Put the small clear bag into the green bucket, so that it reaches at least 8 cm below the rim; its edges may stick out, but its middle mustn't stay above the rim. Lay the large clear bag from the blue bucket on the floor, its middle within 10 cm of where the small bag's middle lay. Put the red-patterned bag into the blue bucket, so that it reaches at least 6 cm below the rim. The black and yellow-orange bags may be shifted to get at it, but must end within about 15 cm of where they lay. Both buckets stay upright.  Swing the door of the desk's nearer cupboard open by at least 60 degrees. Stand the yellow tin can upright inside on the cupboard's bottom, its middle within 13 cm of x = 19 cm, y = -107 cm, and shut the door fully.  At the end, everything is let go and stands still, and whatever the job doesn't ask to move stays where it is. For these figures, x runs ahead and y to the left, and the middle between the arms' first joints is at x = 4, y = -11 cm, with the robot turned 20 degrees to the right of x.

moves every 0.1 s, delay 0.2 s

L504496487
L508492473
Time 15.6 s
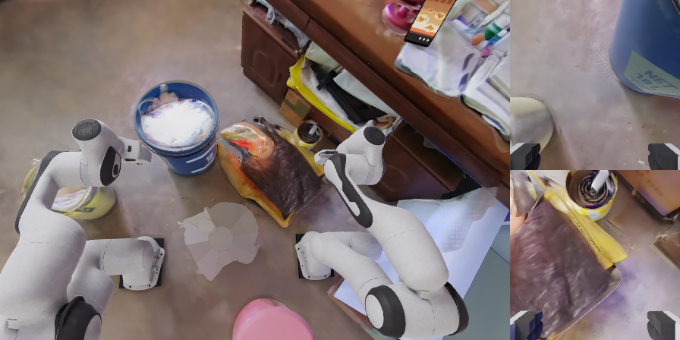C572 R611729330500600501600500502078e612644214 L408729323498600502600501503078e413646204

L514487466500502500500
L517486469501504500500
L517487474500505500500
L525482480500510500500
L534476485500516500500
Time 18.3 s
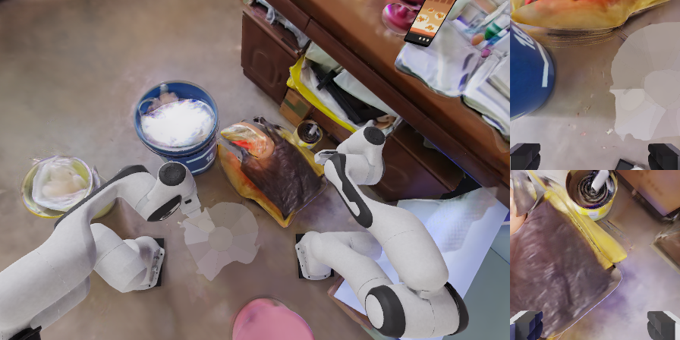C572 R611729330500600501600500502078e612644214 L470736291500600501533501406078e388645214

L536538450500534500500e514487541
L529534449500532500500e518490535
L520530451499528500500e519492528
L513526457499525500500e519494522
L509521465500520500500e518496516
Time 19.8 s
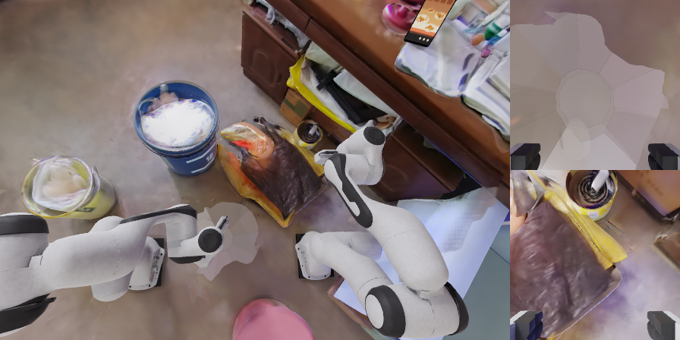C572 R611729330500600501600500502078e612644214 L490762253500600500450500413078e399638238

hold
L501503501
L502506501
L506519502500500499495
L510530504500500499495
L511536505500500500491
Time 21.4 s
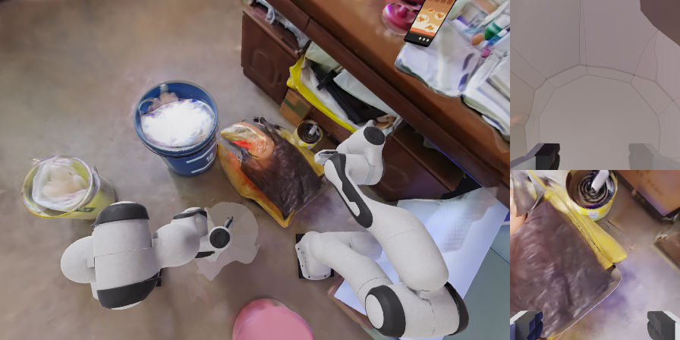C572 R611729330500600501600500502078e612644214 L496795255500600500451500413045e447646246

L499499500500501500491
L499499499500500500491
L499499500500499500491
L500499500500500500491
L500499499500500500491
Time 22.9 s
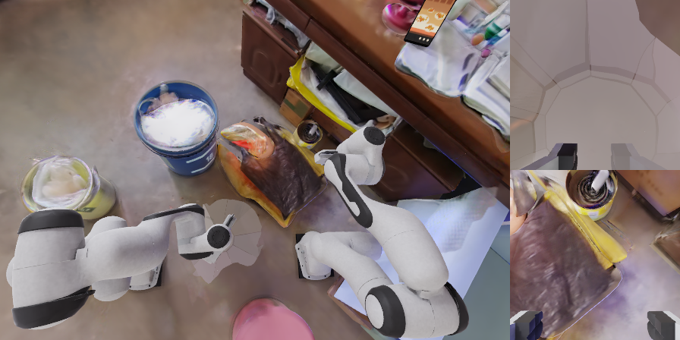C572 R611729330500600501600500502078e612644214 L496765255501600500450501413024e415637240

L500508500
L502504501
L501498501
hold
hold
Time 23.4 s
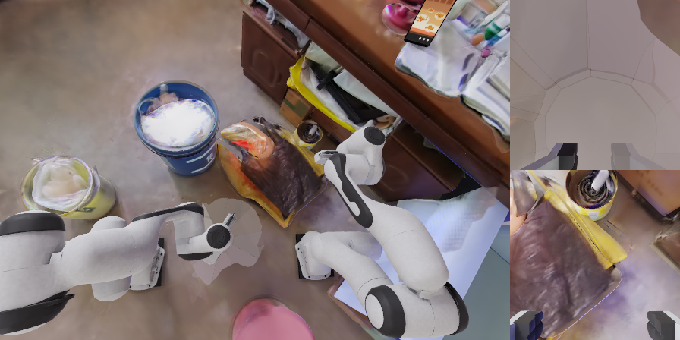C572 R611729330500600501600500502078e612644214 L496762255501600500450500413024e406637239

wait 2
L495483504500499500500
L489465507500497500500
L482447511500495500500
L479446512500495501500
L480448512500495501500
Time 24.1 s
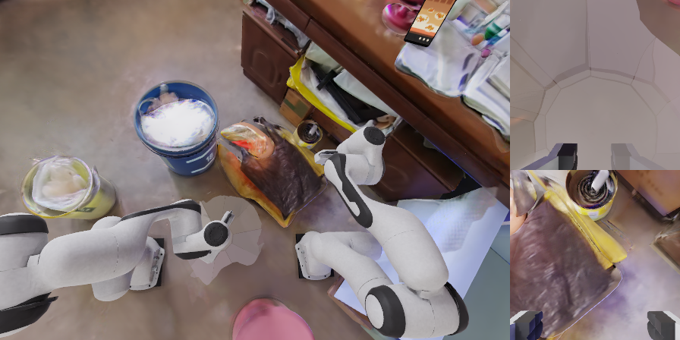C572 R611729330500600501600500502078e612644214 L493750258501600499454500411024e394640236

L482448512501495501500
L481447512501495501500
L480447511500495501500
L481448514500493501500
L482448517501491501500
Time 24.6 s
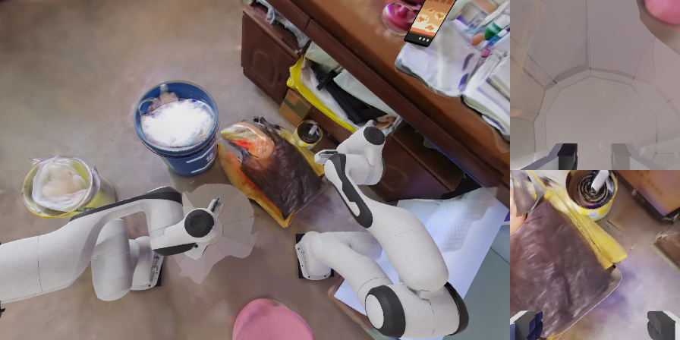C572 R611729330500600501600500502078e612644214 L483722263501600499462500407024e371648229

L483452523501487501500
L484454527500483501500
L485462530500482501500
L488468529500481501500
L486476527500482501500
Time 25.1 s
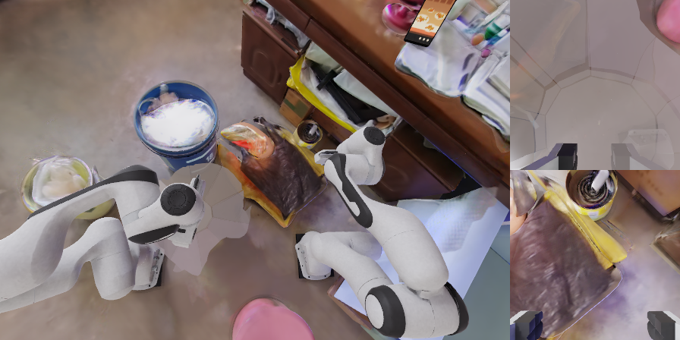C572 R611729330500600501600500502078e612644214 L474698276500600500488500401024e367652223

L482479526500484500500
L475485523500486500500
L471491519501487500500
L471495517501488501500
L470497515501490500500
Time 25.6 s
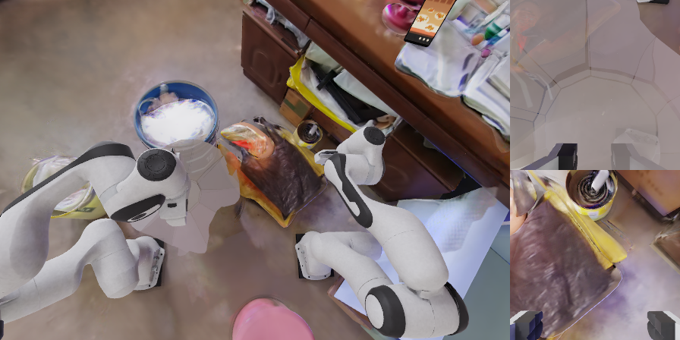C572 R611729330500600501600500502078e612644214 L463688289500600499517499401024e369652218

L468500514500492501500
L467502513500493500500
L467502512500493500500
L467502513500492500500
L467502513501492501500
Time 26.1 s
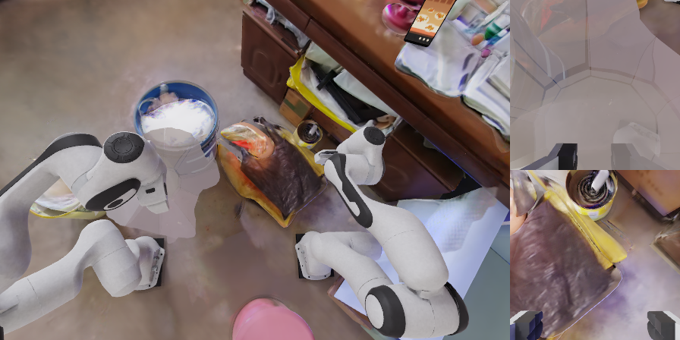C572 R611729330500600501600500502078e612644214 L447688296500600499533499405024e366656212

L468502513501492500500
L467502513500493500500
L467502513500493500500
L467501513500492501500
L468501512501492501500
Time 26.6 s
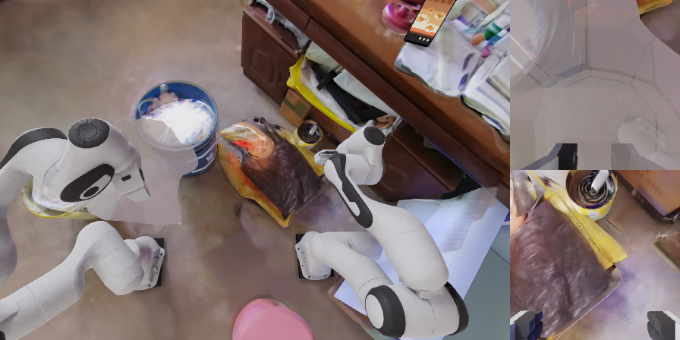C572 R611729330500600501600500502078e612644214 L430689303501600499546499411024e365660206

L467501513501492500500
L467502512500493500500
L466502512500492500500
L467502511500492501500
L467503509501492501500
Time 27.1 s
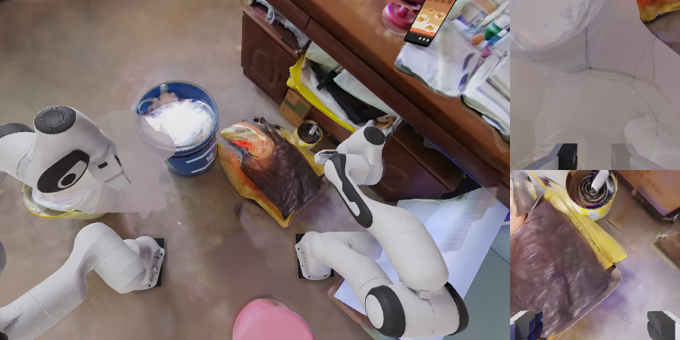C572 R611729330500600501600500502078e612644214 L413690309500600499559499419024e367661202

L466506508500491501500
L466506506500491500500
L466507504500491500500
L467508502501491500500
L467509500501490500500
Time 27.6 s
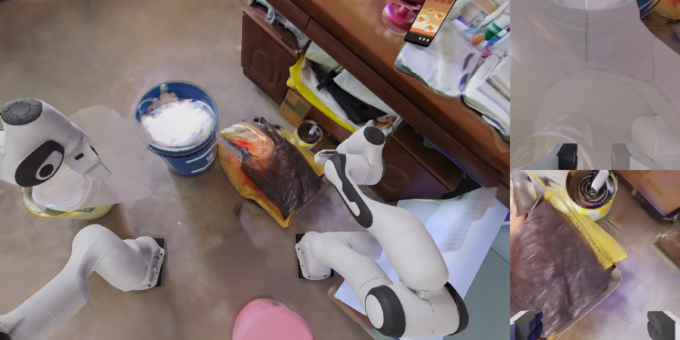C572 R611729330500600501600500502078e612644214 L395693313500600499571499430024e369662199

L467510497501490500500
L467511495500490501500
L468512495501490501500
L469513493501490501500
L470514490501490500500
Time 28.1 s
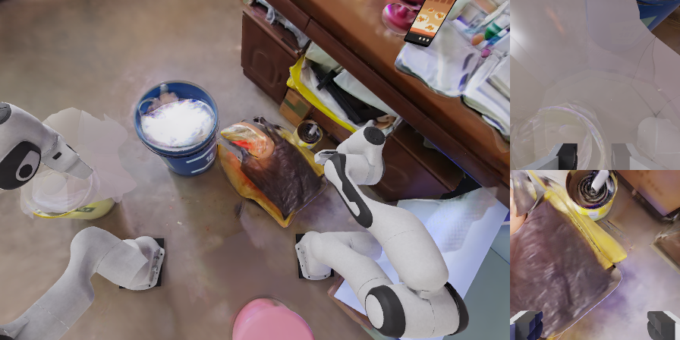C572 R611729330500600501600500502078e612644214 L378698311500600499583499444024e372664194

L471514489500490500500
L470514489501490500500
L470515489500491501500
L471515489501491501500
L473519490501491501500
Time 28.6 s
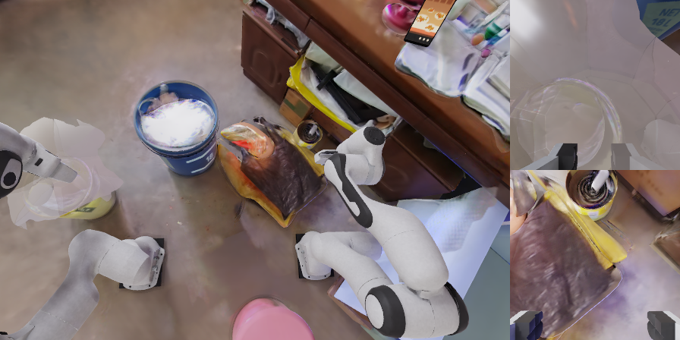C572 R611729330500600501600500502078e612644214 L364705306501600499591499459024e375666189

L476522491501491501500
L477524491500492500500
L483527494500495500500
L488531496500496501500
L492534498500497501500
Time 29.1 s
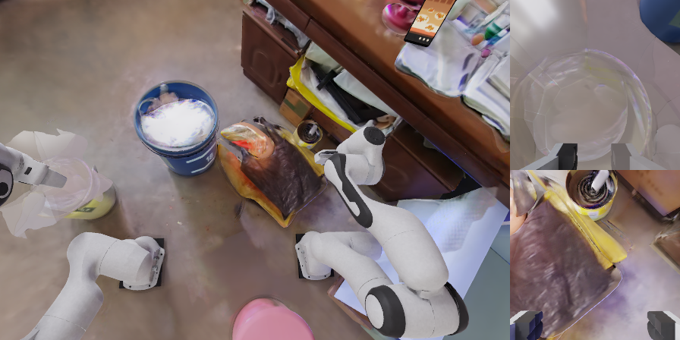C572 R611729330500600501600500502078e612644214 L351716301501600500596499473024e378667185

L495535498
L496534499
L499535501
L499534501
L499534500
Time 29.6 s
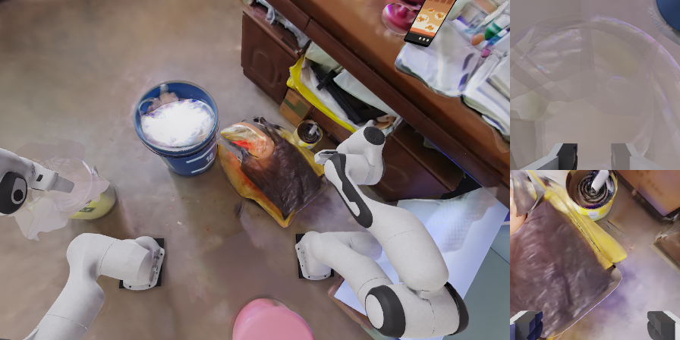C572 R611729330500600501600500502078e612644214 L348734300501600499597499476024e379667186

L499530500
L499526501
L499513502501500501520
L499504502501500501520
L499499500500499501514
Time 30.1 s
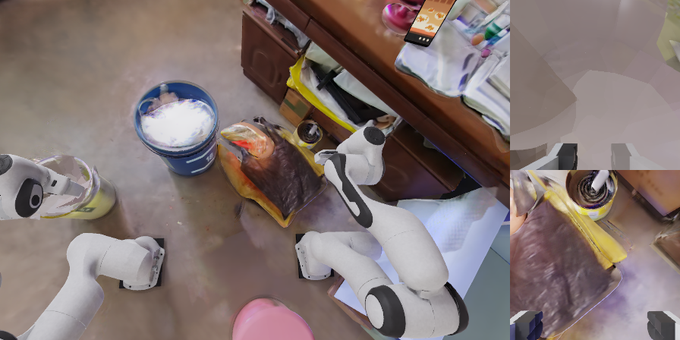C572 R611729330500600501600500502078e612644214 L348749300501600500597499476027e377665189

hold
hold
hold
hold
hold
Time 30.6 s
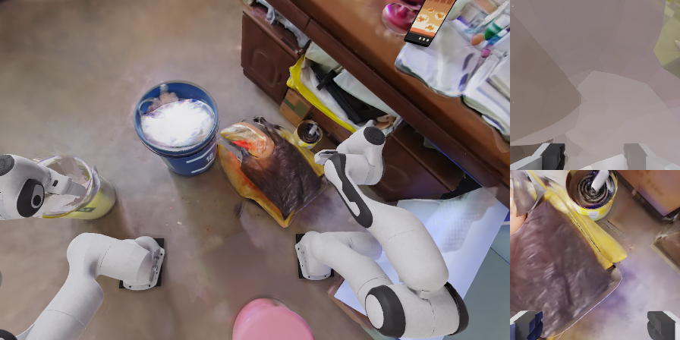C572 R611729330500600501600500502078e612644214 L348749300500600500597500477042e377664189

L500483499
L500466500
L500448500
L500444499
L501442499
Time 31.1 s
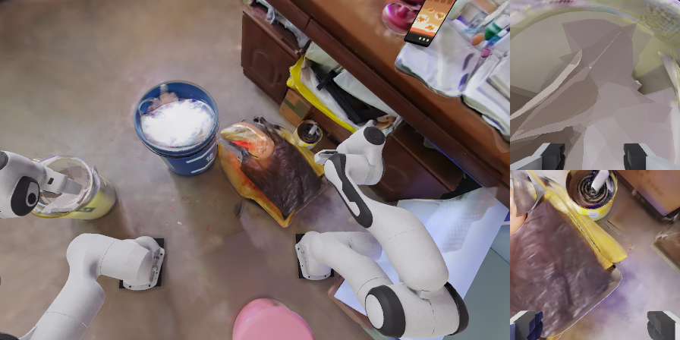C572 R611729330500600501600500502078e612644214 L347737300499600500597501477042e379665187

L501441499
L501466499
L501490499
L501506500
L499502501
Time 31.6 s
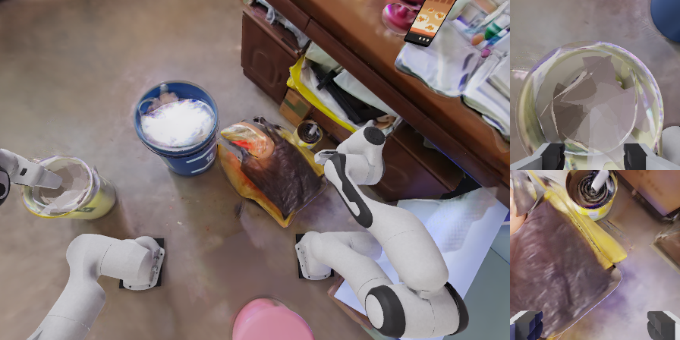C572 R611729330500600501600500502078e612644214 L348716300499600499597501477042e382665186

L499498501
hold
hold
hold
hold
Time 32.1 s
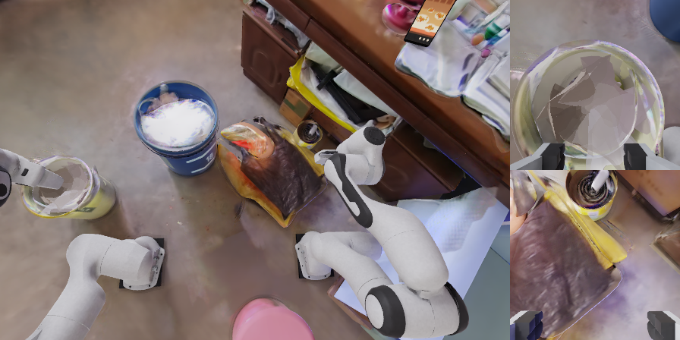C572 R611729330500600501600500502078e612644214 L348717300500600500597500477042e382665186

hold
L501499503500502499500e498499503
L506496514500505498500e492493512
L513491531499509498500e485484527
L522487548497514498500e480475544
L532484560497517498500e480470557
L544480567498519497500e486470564
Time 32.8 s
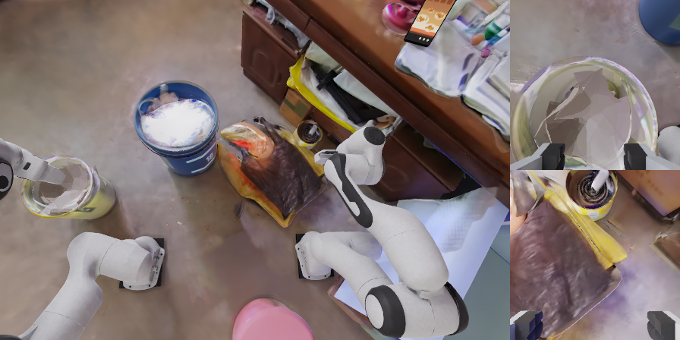C572 R611729330500600501600500502078e612644214 L353713311502600498593498464042e378660196

L557478571498522498500e495471569
L572477572498524499500e507471574
L586477570500524500500e519474573
L596478561501524499500e530479566
L601479549501524500500e537484556
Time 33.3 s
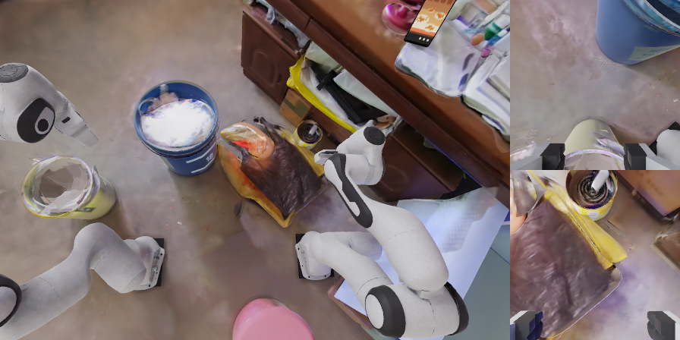C572 R611729330500600501600500502078e612644214 L388702347502600495570495429042e378646228

L603481537502523500500e543488547
L598483525503520500500e544491535
L584487513502517500500e538495524
L562491506502513500500e529498516
L536494502501507500500e517499508
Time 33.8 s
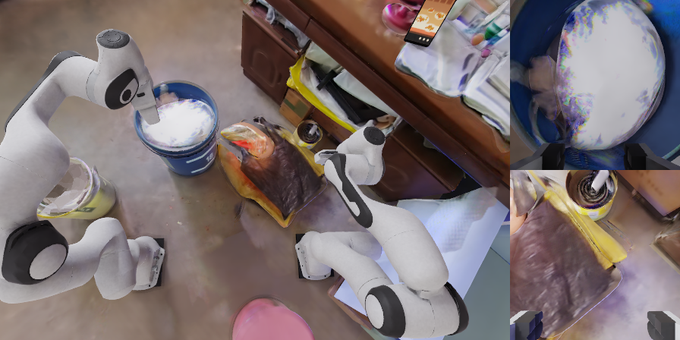C572 R611729330500600501600500502078e612644214 L441693364500600499536499407042e396639251

L510499502e506500503
L498500501
L498500501
hold
hold
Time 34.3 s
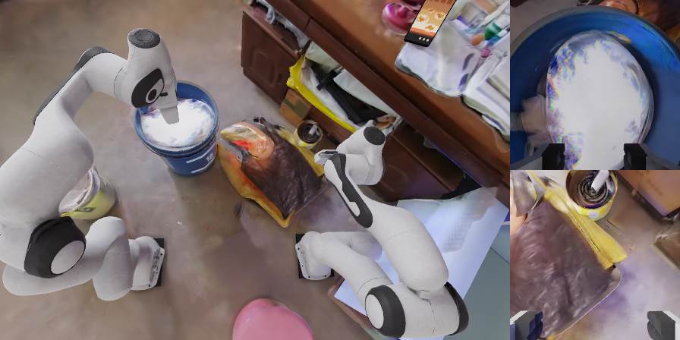C572 R611729330500600501600500502078e612644214 L450691364500600500531500405042e402639254

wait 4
L500503500
L501506500
L503521499
L505532498
L506538497500501499500
L505536499
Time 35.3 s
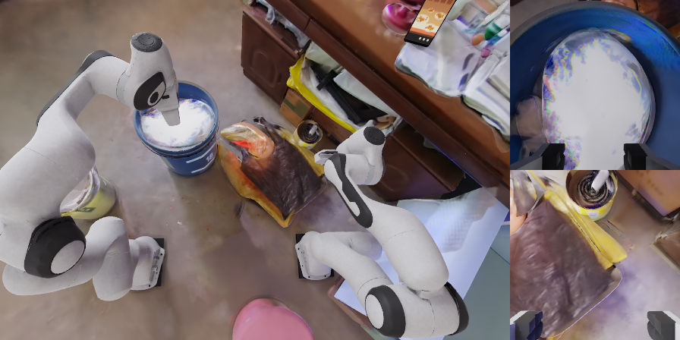C572 R611729330500600501600500502078e612644214 L451699363499600500530500405042e403639254

L503534500
L502535500
L502534499
L501532500
L500526501
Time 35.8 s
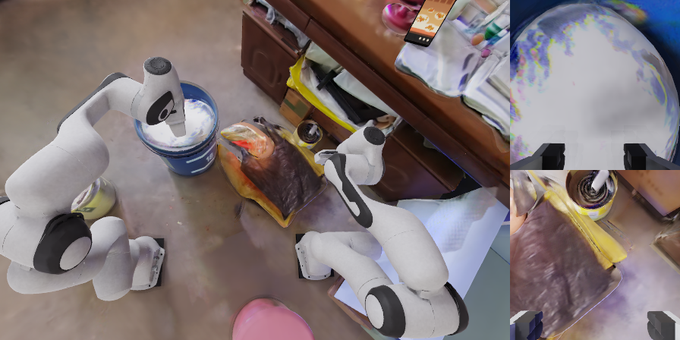C572 R611729330500600501600500502078e612644214 L452715363500600499530499405042e405639255

L501520501
L501509500500500500495
L501503500500500500495
L500499500500500500491
L500499500500500500491
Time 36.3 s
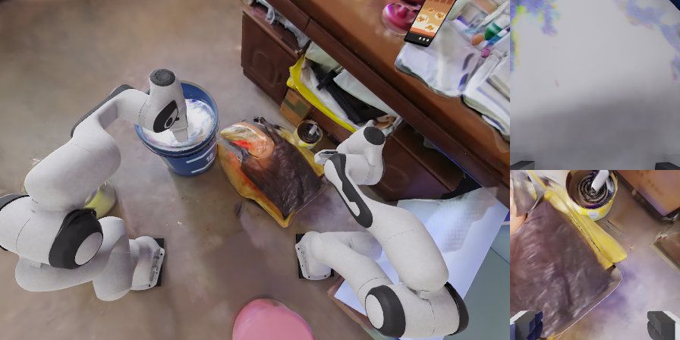C572 R611729330500600501600500502078e612644214 L453725363500600500530500405032e409639257

L500500499500500500491
L500500499500500500492
L500500499500500500491
L500500499500500500493
L500500500500500500495
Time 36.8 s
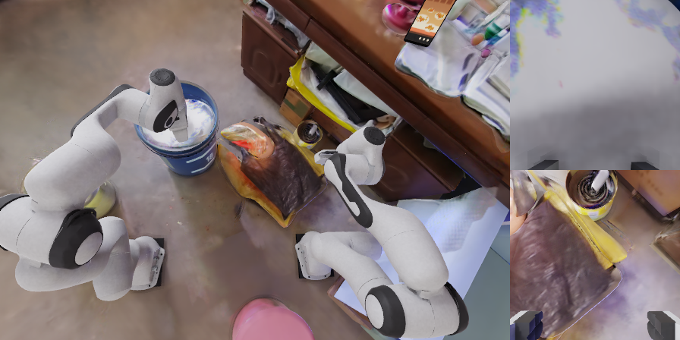C572 R611729330500600501600500502078e612644214 L453725363500600500530500405010e409639257

L500500500500500500495
L500500500500500500495
L500500500500500500495
L500500500500500500495
L500481500500500500506
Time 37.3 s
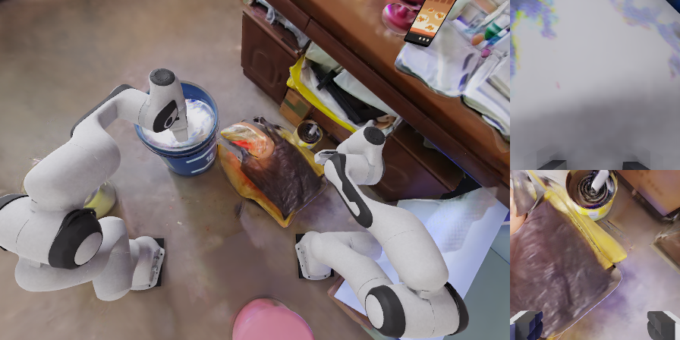C572 R611729330500600501600500502078e612644214 L453725363500600500530500405008e408639256

L500461500
L499442500
L498441500
L500444500
L501444500
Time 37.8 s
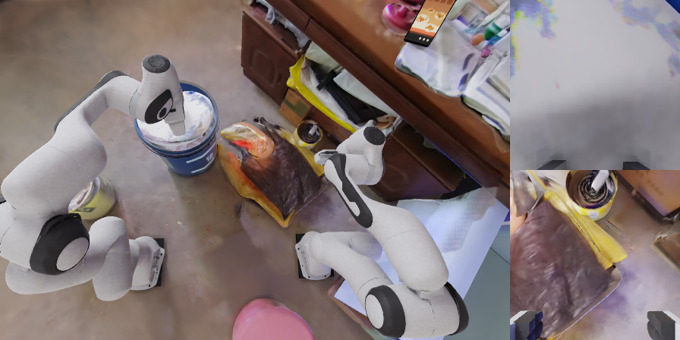C572 R611729330500600501600500502078e612644214 L452705363501600500530500405009e403639255

L500467500
L499490500
L501507500
L501502501
L500498501
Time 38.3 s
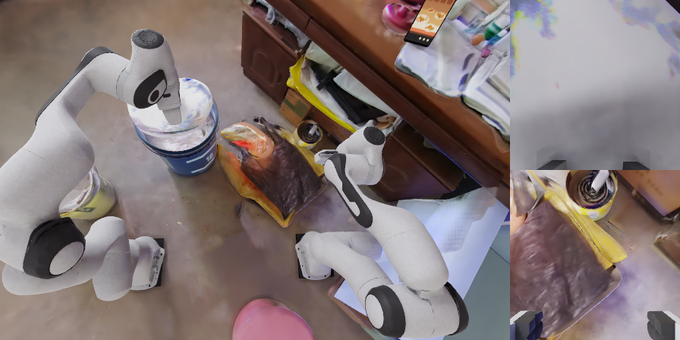C572 R611729330500600501600500502078e612644214 L452691363500600499530499405009e402639254

hold
hold
hold
L506501487
L512501473
L514500467
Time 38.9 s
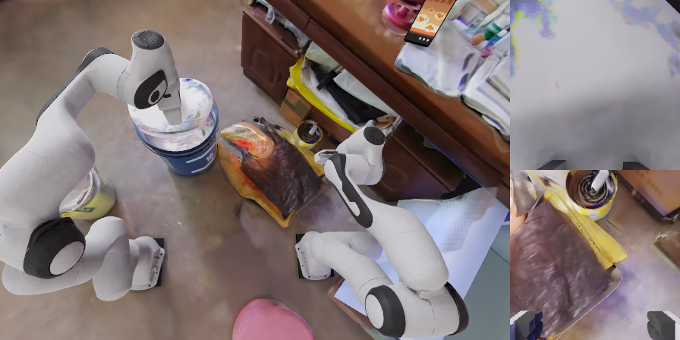C572 R611729330500600501600500502078e612644214 L453692362500600499530499404009e400639253

L511500469
L510501470
L513501467
L513501467
L512501467
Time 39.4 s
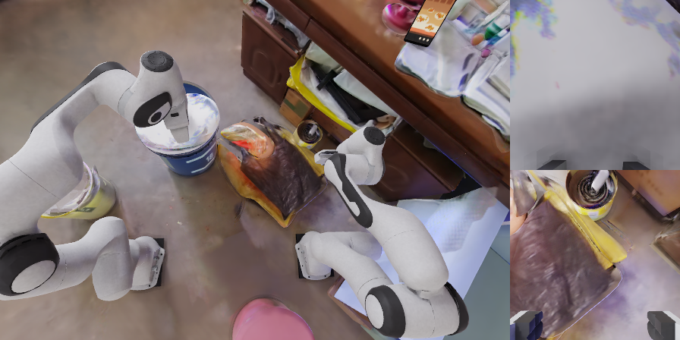C572 R611729330500600501600500502078e612644214 L461692345500600499529499404009e391640248

L512501467
L512500467
L512501468
L512501468
L513503468
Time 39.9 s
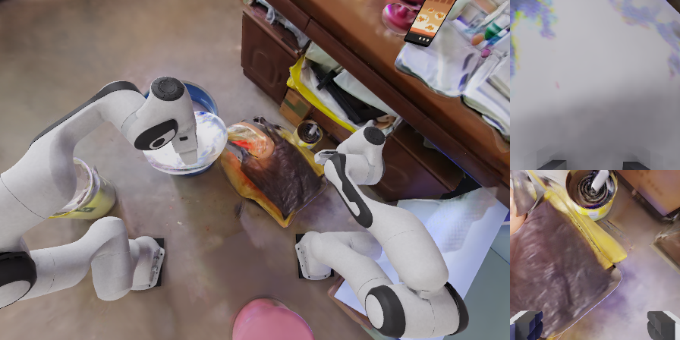C572 R611729330500600501600500502078e612644214 L468692328500600499529499404009e384642244

L513504467
L513505467
L513509468
L513513470
L512515471
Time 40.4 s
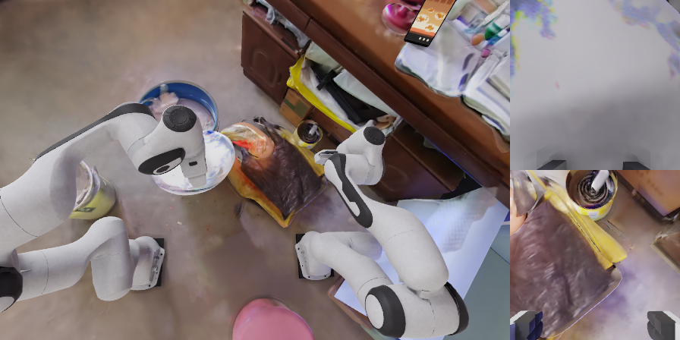C572 R611729330500600501600500502078e612644214 L475694311500600499529499404009e379643240

L512518472
L511520474
L510524475
L509525478
L508527480
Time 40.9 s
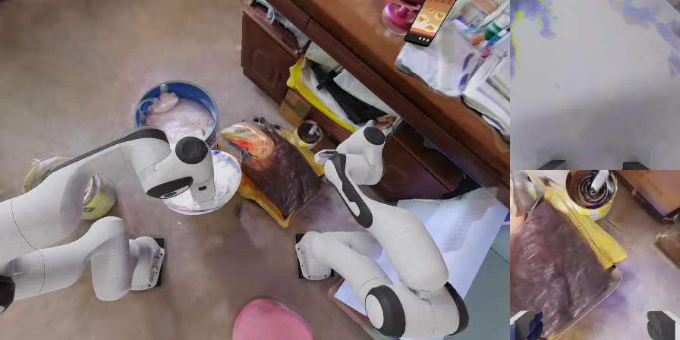C572 R611729330500600501600500502078e612644214 L480703299500600499529499404009e377644239

L508528482
R495502502501498500500 L508530483
R491505505501497501500 L508530484
R487507506501496501500 L507531484
R481511511502494501500 L507531484
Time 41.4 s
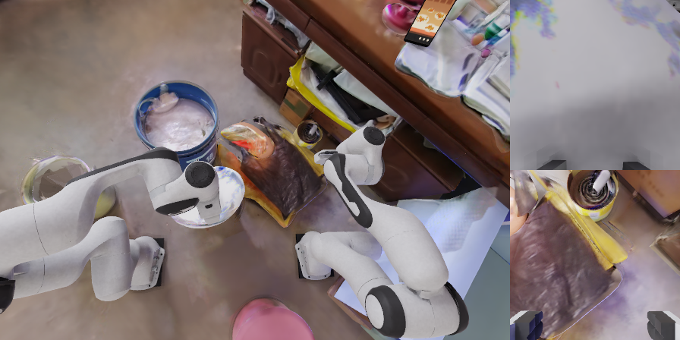C572 R610730330500600502600500503078e612643215 L484718289500600499530499404009e378644239

R473513515503491502500 L508531484
R469516516503490502500 L508531485
R471516516503490502500 L508531485
R472513516504490502500 L507531485
R471513515503491503500 L507531484
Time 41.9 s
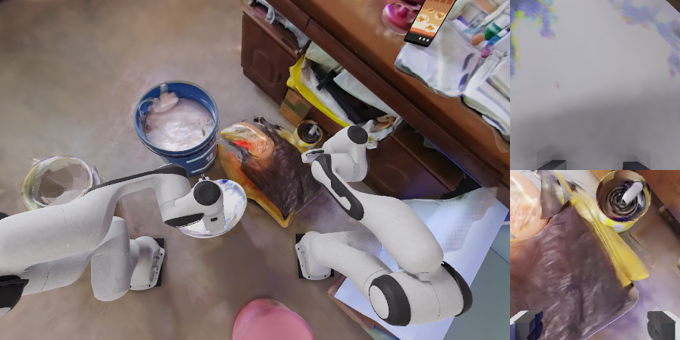C572 R598736336497600506598502518078e613640224 L488734281500600499530499404009e383642241

R471515515503491502500 L508531484
R471515516503490502500 L508531484
R471514516504490502500 L508531485
R471514516503490503500 L507531485
R472514516503490502500 L508531485
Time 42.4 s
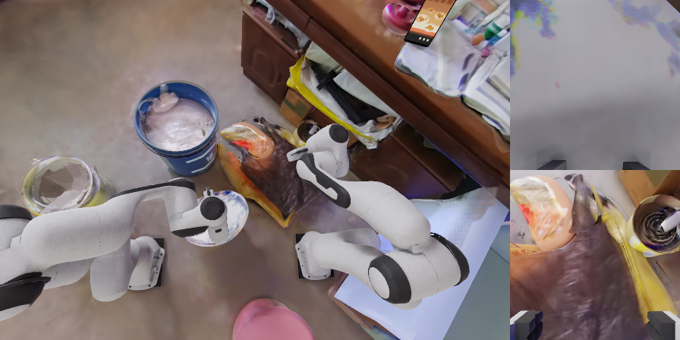C572 R581744345491599511592504538078e612638239 L491752273500600499530500404009e396639243

R471515516503491502500 L508531484
R471514516504491502500 L507532485
R471514515503490503500 L507532486
R471514516503490502500 L506531487
R471515517503490502500 L507532487
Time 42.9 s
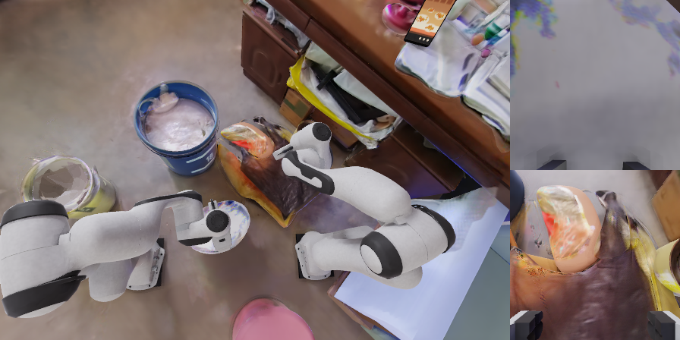C572 R566751353486598516584504554078e607638254 L495769265500600500530500405009e414638245

R471515516503490502500 L506533487
R472514515503491503500 L506533488
R471514516503491502500 L505528491
R470514516504490502500 L505523494
R470515516503490502500 L504520496
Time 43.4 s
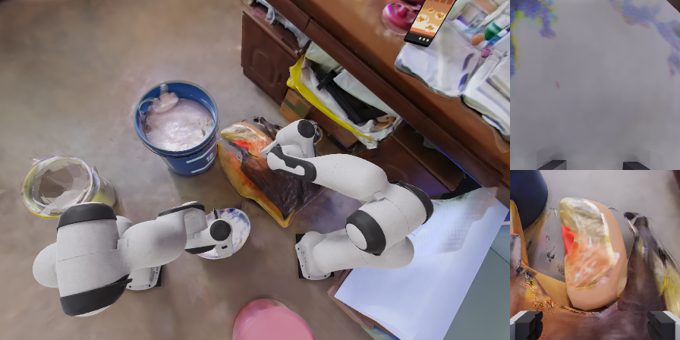C572 R551758361479596518572503569078e600641269 L497785259500600500530500405009e435641244

R472514516503490502500 L503517497
R472514516503490502500 L502515498
R471514516504491503500 L501512500
R484509509502495502500 L500507500500500499531
R496503504 L501502500501500499531
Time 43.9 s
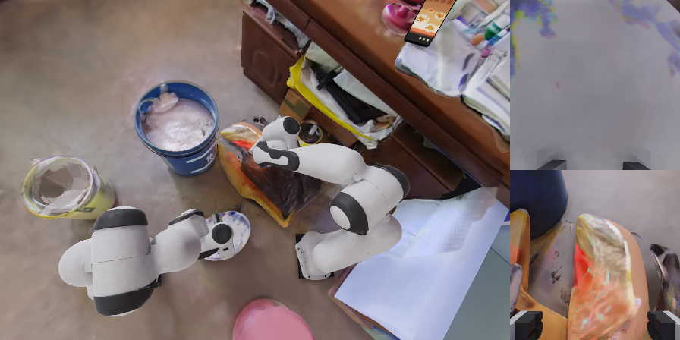C572 R536766368473594520558500581078e593646280 L498794258500600500530500405009e447645243

R503498500 L501499499500500500521
hold
hold
hold
hold
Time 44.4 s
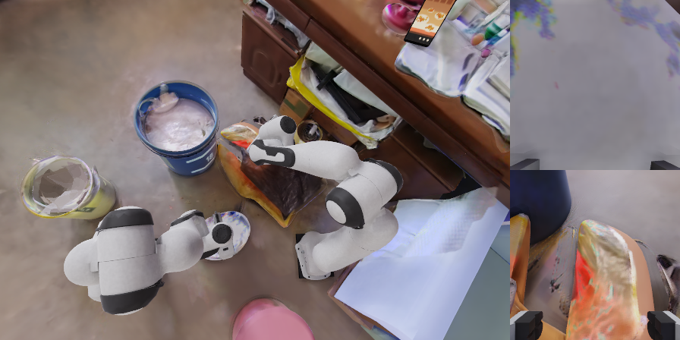C572 R535767369472594520557500582078e592648283 L498795258500600500530500405038e446645243

hold
L499484500
L499469499
L499459498
L498477499
L497482497501501500500
L496477492
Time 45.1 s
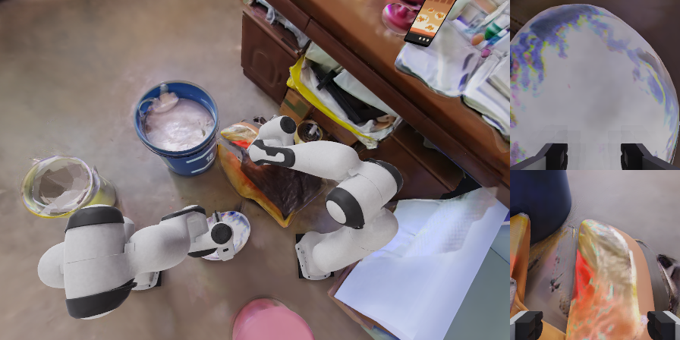C572 R535767369472594520557500582078e592648283 L498782258500600499530499405038e432640244

L496463489
L496473495
L494482490500501501509
L492482482500502501509
L491471475500502500505
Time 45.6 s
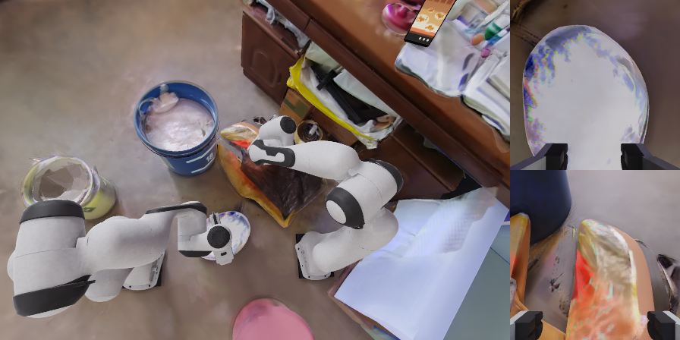C572 R535767369472594520557500582078e592648283 L496771254500600500529500404042e413637245

L493478485
L492485485500502501507
L491485479500502501507
L489475471500502500505
L491482481
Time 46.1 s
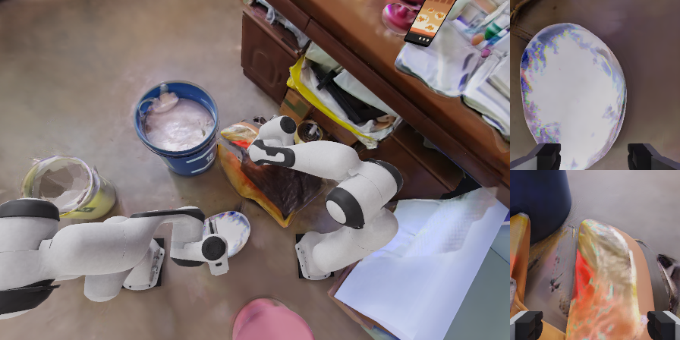C572 R535767369472594520557500582078e592648283 L493761245500600500525500403050e400638245

L492485483500502501507
L492484479499502501507
L490475470499503500505
L492482480
L492485482500501500507
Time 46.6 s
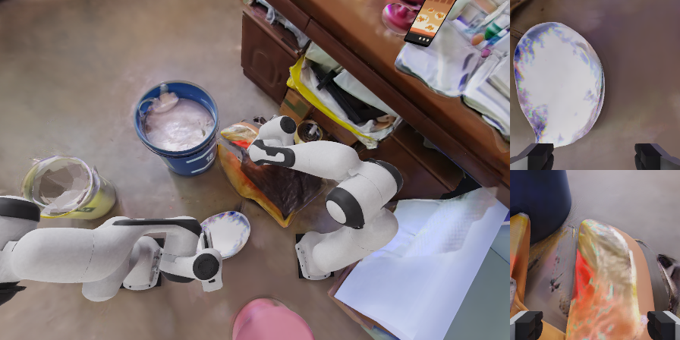C572 R535767369472594520557500582078e592648283 L488750234500600500522500402059e385642247

L491483478500502501507
L488475471500503501505
L492482481
L493485483499501500507
L492483478499502500507
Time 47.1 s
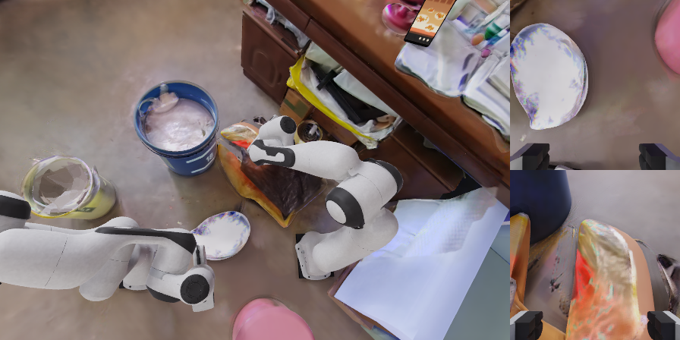C572 R535767369472594520557500582078e592648283 L483739222500600501518501402065e374647251

L488476471499503500505
L491482480
L494488486500501501508
L495490487500501501508
L494488484500501501505
